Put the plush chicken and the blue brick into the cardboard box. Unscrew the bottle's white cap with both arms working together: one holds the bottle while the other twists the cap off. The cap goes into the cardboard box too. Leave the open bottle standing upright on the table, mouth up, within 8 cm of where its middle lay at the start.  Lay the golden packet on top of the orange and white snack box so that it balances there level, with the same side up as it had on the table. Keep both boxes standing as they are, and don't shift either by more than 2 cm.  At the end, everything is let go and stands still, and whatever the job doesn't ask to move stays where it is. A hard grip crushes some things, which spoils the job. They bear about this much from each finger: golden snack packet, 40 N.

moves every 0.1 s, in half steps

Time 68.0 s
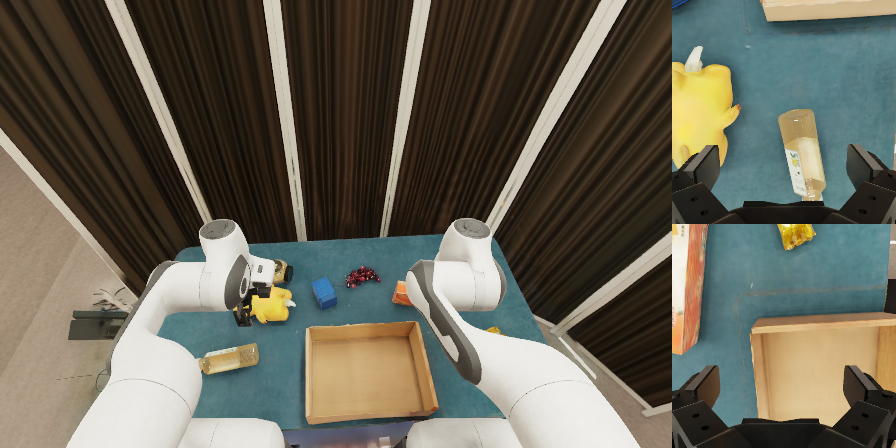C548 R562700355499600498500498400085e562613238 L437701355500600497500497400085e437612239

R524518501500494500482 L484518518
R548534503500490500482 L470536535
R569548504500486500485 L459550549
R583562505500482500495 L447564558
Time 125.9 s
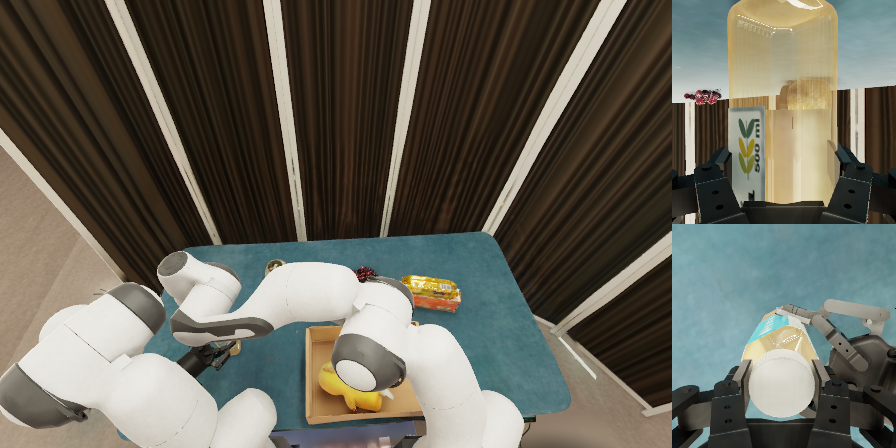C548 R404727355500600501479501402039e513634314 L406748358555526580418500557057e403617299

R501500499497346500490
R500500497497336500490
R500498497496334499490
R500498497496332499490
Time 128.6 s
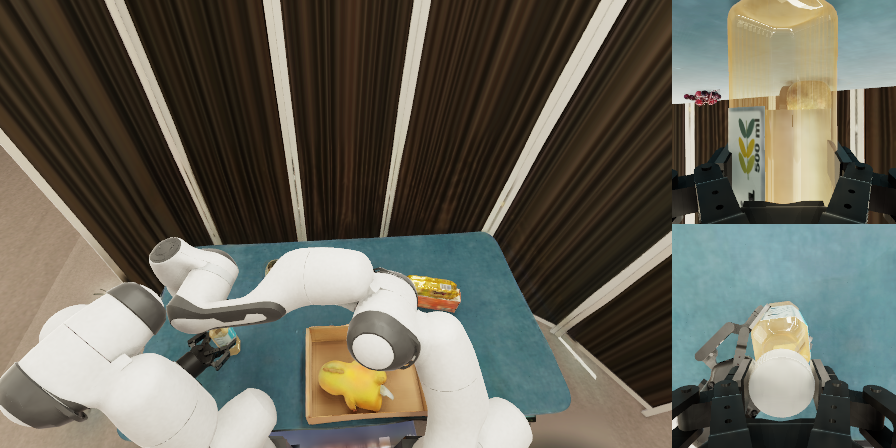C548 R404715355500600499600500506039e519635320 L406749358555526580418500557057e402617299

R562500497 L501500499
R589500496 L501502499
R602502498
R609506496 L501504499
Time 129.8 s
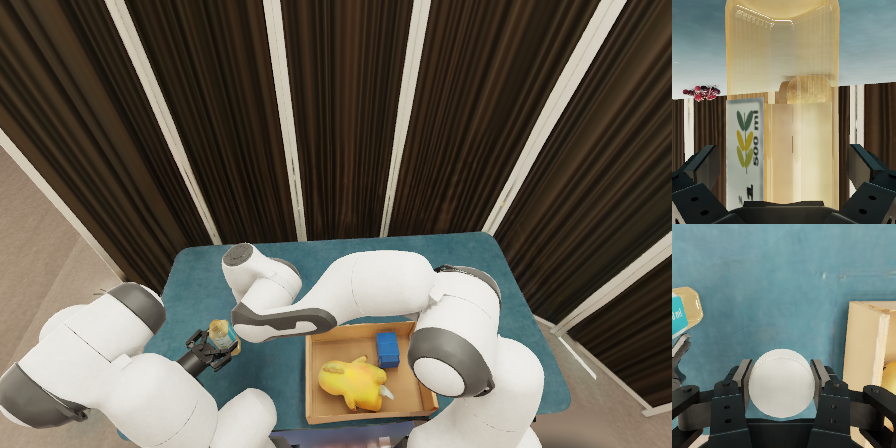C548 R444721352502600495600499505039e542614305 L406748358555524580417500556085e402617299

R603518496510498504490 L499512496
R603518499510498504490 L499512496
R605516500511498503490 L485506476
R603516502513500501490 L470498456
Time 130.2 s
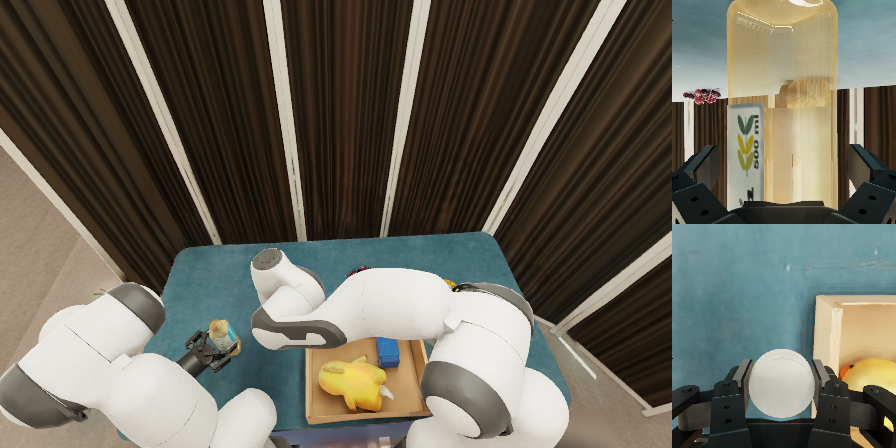C548 R459725351501600494600499505039e545609293 L405748357555525580417500556085e402617298

R602514503513500501490 L458490438
R600514505513500501490 L449482429
R602512506513498501490 L449472429
R602512509513498501490 L454464433
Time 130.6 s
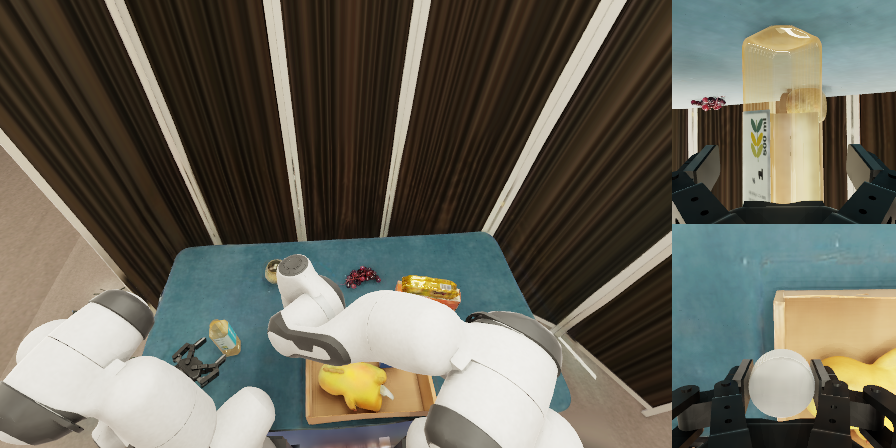C548 R474729350501600494600499505039e546607280 L398749346554528579417499556085e400616294

R600512507511498503490 L458456438
R596512506511498503490 L459448439
R593512503511498503490 L459444442503500494500
R586524502511496503490 L472452460500500494500
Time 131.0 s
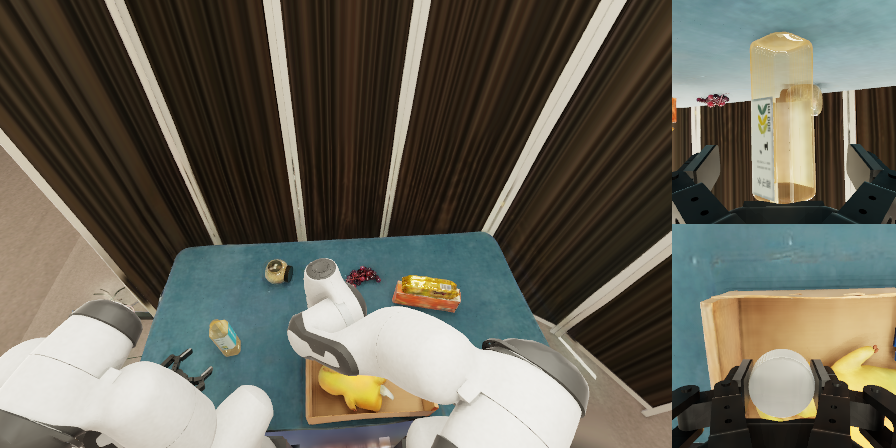C548 R489732350502600495600499504039e546606271 L391745337554528580417498556085e400615289

R579538500511496503490 L486462480500500494500
R569546499510496504490 L499472496500502494500
R544564502508496503490 L506478503501504493500
R520576503507498504490 L508480503501504493500
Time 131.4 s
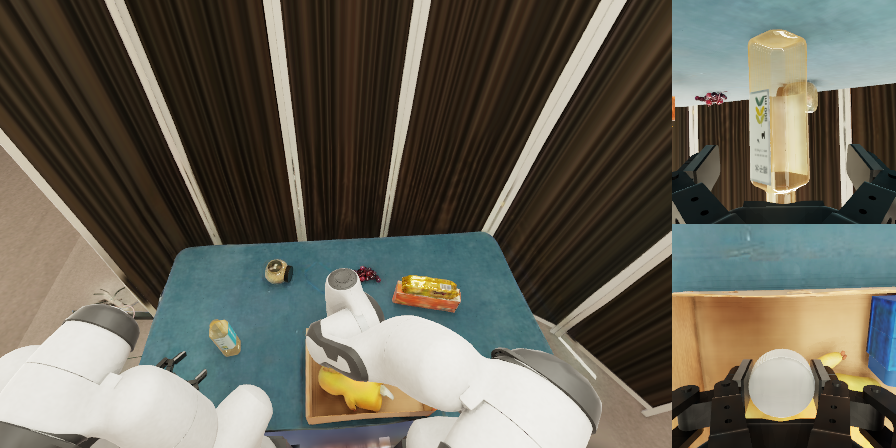C548 R501740349502600498600498504039e547606270 L390742335553528580417498556085e401614286

R500588506507496504490 L508482503501504493500
R486600511504496504490 L506484503
R476602515 L501488501
R467594515499502507490 L499494501
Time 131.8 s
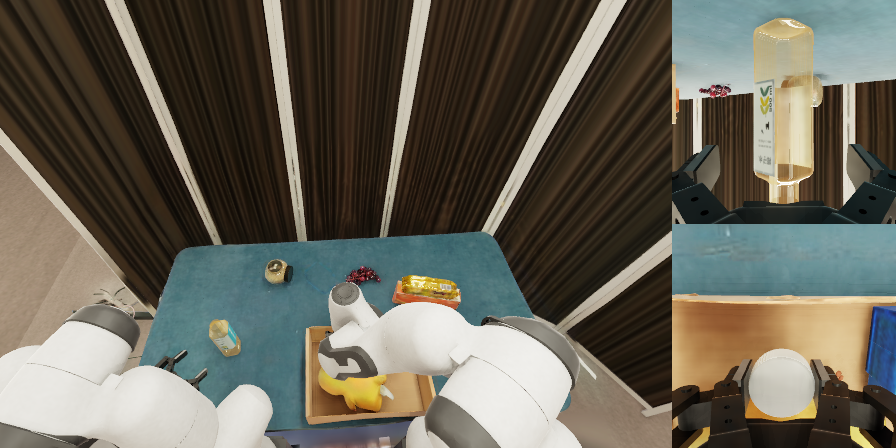C548 R504750349504600501600496507039e547606280 L390741335555526580418500557085e402614286

R460582514499504510490
R459556513497504511490
R462544515499504510490
R465536515500504508490
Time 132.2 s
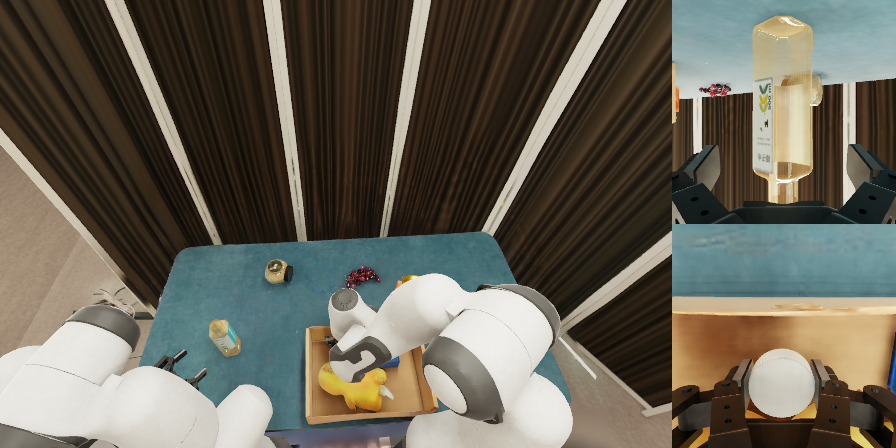C548 R503761349503600499600497507039e550609298 L390740335555526579418500557085e402613286

R469532514501504507490
R469530511501502507490
R469528508501502507490
R469526508501502507490
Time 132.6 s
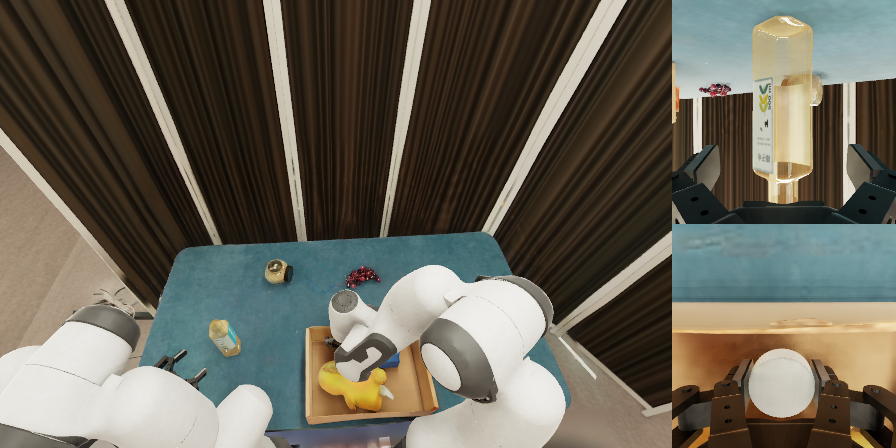C548 R502764350503600499600497506039e551611303 L390740335555526579418500557085e402613286

R469526508501502507490
R470526510501502507490
R470522510501502507490
R472518508501502507490
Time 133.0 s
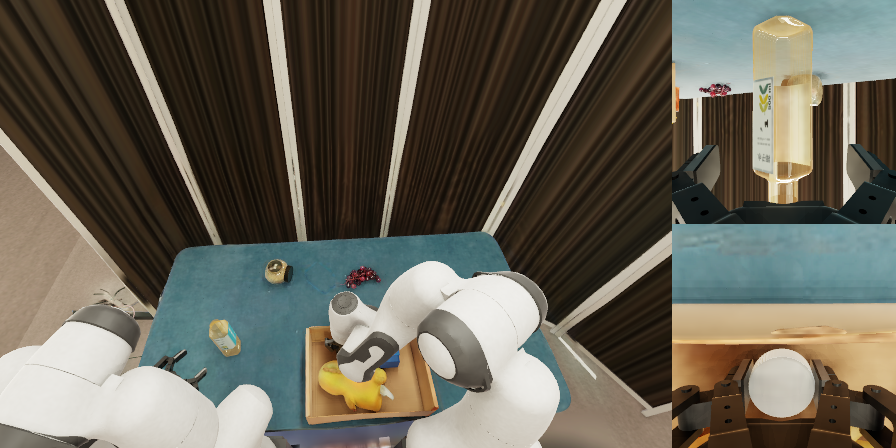C548 R502767350503600499600497506039e551612307 L390740335555526579418500557085e402613286

R472514508501502507490
R473510510503502506490
R473508510503502506490
R473506510503502506490
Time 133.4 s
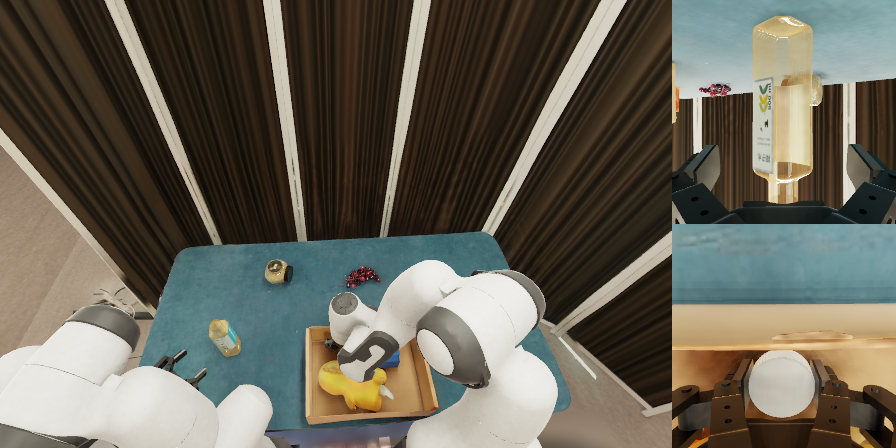C548 R502767350503600499600498506039e551613308 L390740335555526579418500557085e402613286

R473506510503502506490
R476506507
R484506504
R493504501
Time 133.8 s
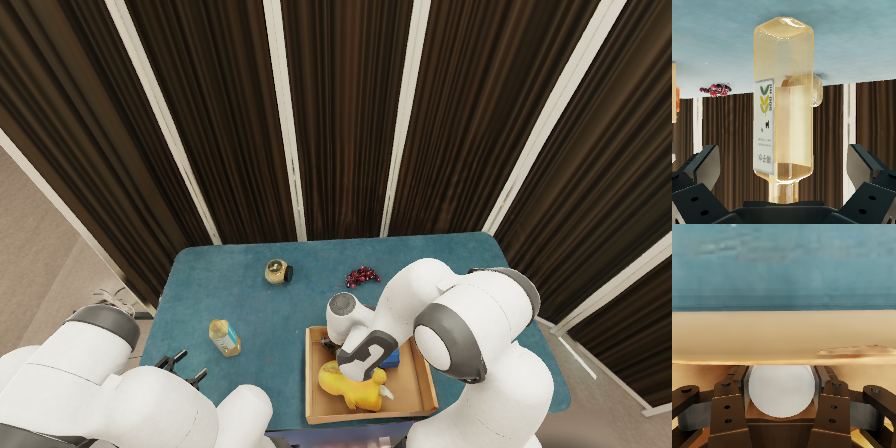C548 R499768351500600500600500505039e550614310 L390740335555526579418501557085e402614286

hold
hold
hold
hold
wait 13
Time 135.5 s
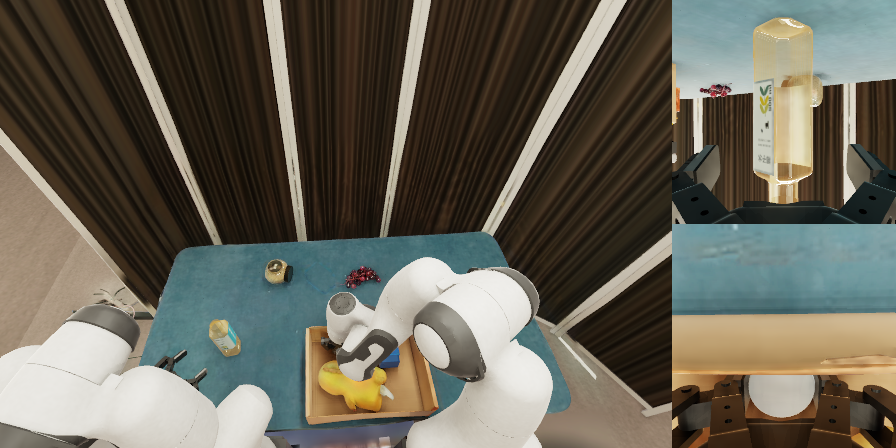C548 R498768351500600500600500505039e550614310 L390740335555526579418500557085e402614286

hold
hold
hold
hold
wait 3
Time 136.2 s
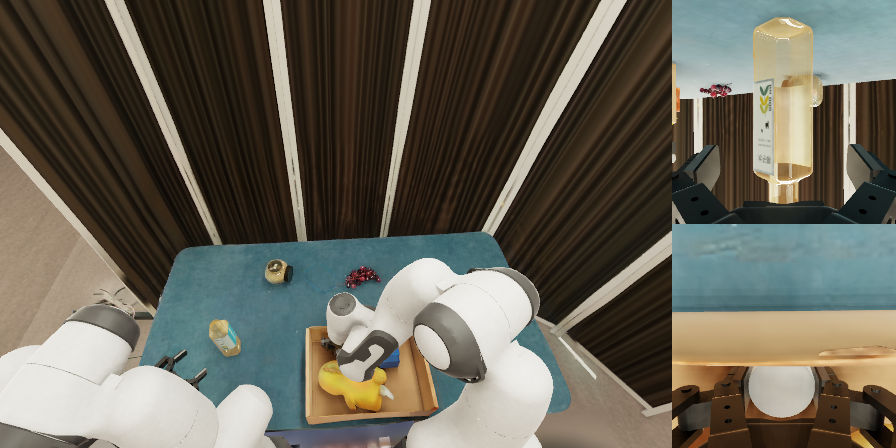C548 R499768351500600500600500505039e550614310 L390740335555526579418500557085e402614286

R499500501499500501516
R500500503499500501516
R501500501499500501516
R501500501500500500510
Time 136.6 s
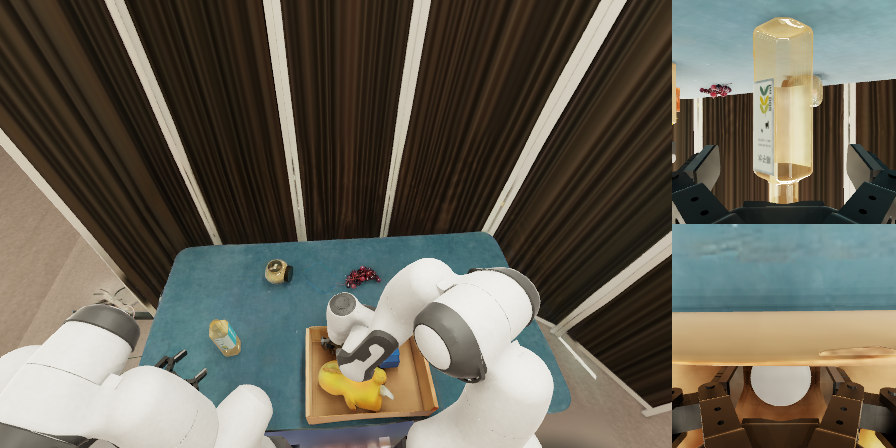C548 R499768351500600500600500505055e551614310 L390740335555526579418500557085e402614286

hold
hold
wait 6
R500454500
R500408500
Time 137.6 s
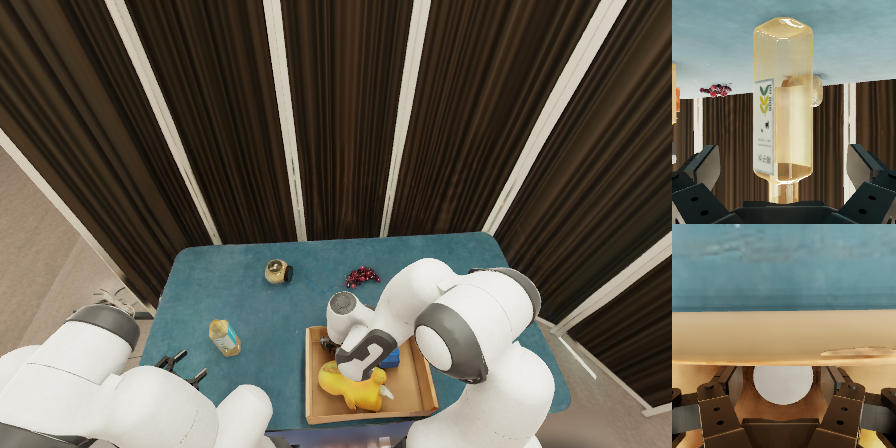C548 R497766351498600499600502504055e550613306 L390740335555526579418500557085e402614286

R504366501
R516340501504498493500
R523330500506496492500e454468235
R523322497509496492500
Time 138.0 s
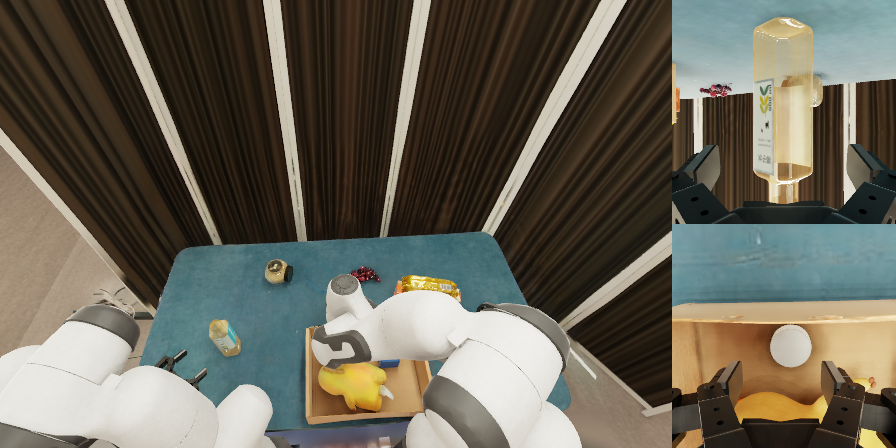C548 R497747352497600497600503504055e547607282 L390740335555526579418500557085e402614286

R514320497507496493500
R507322496506498494500
R503372494
R500422494
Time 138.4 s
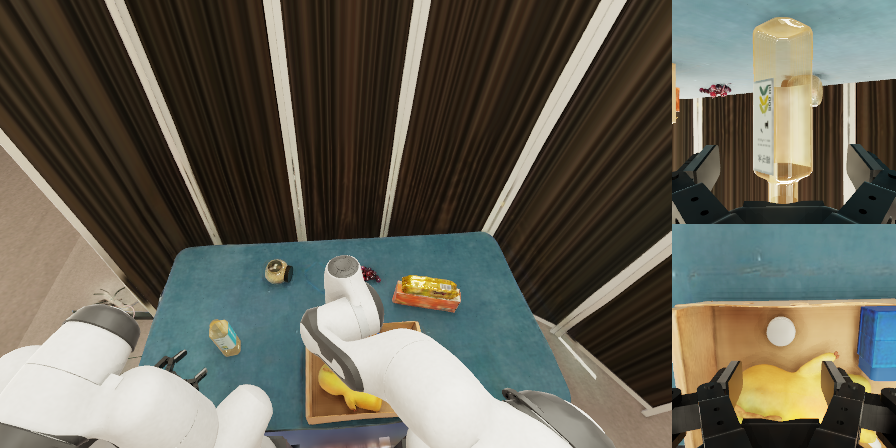C548 R499724352501600501600499505055e545608256 L390740335555526579418500557085e402614286

R500466492
R499492490
R494498494
R493500499
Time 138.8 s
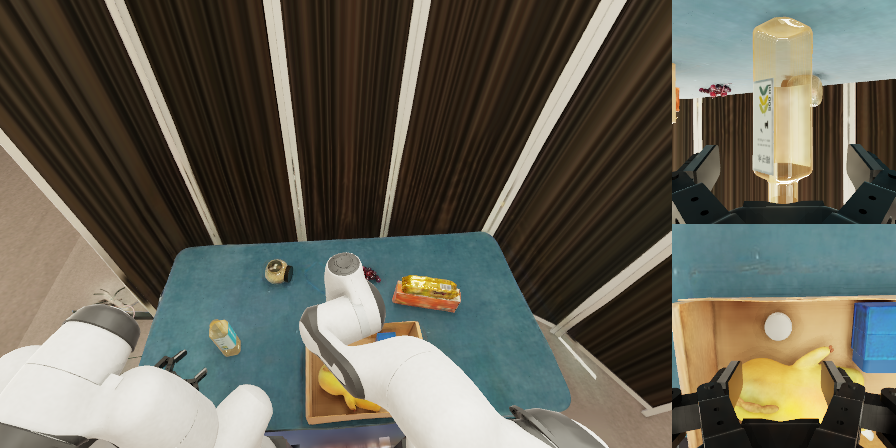C548 R500722351501600501600499505055e546609253 L390740335555526579418500557085e402614286

R492500500
R492500500
R493500501
R496502501
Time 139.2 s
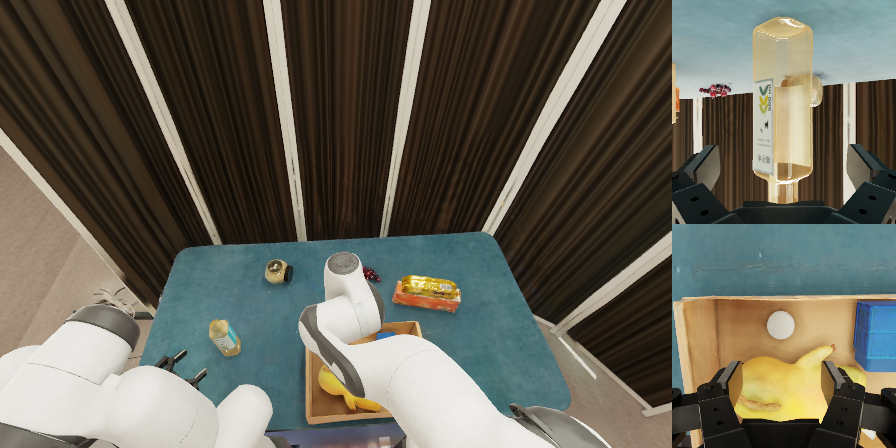C548 R499722351500600500600500505055e546609253 L390740335555526579418500557085e402614286

hold
hold
hold
hold
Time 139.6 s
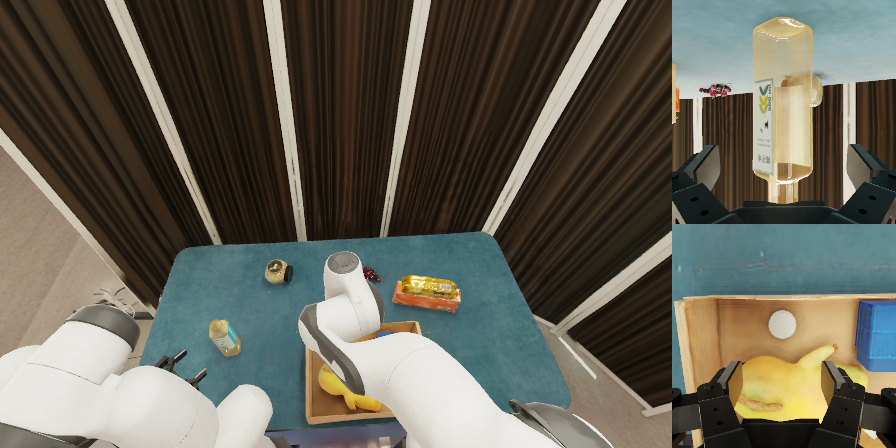C548 R498722351500600499600500505055e546609254 L390740335555526579418500557085e402614286

hold
hold
hold
hold
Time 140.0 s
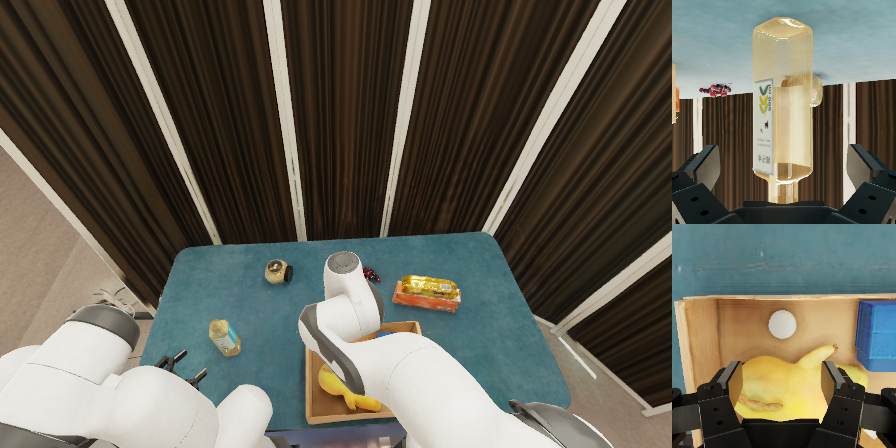C548 R498722351500600499600500505055e546609254 L390740335555526579418500557085e402614286

hold
hold
hold
hold
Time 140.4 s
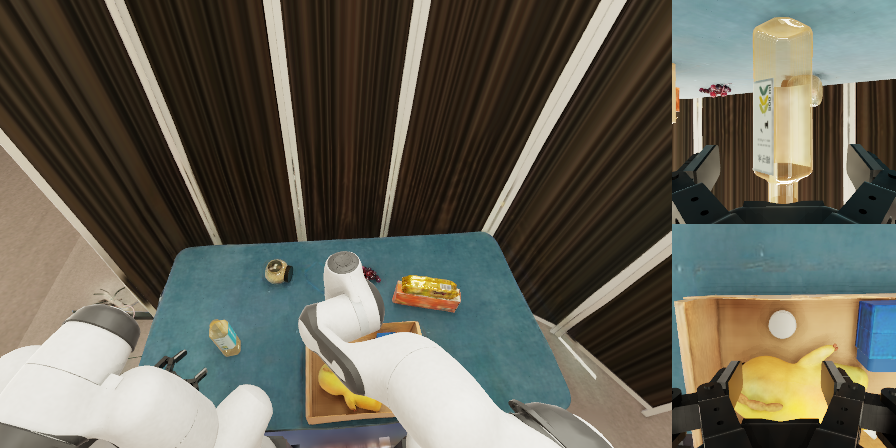C548 R498722351500600499600500505055e546609254 L390740335555526579418500557085e402614286

hold
hold
hold
hold
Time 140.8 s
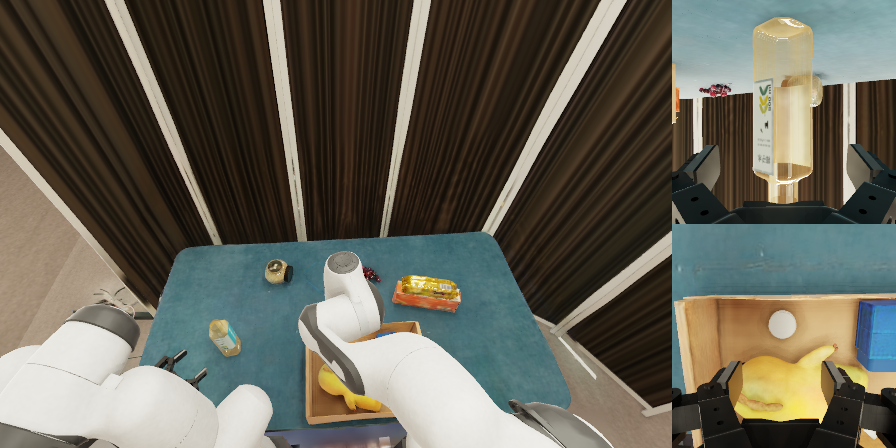C548 R498722351500600499600500505055e546609254 L390740335555526579418500557085e402614286

done
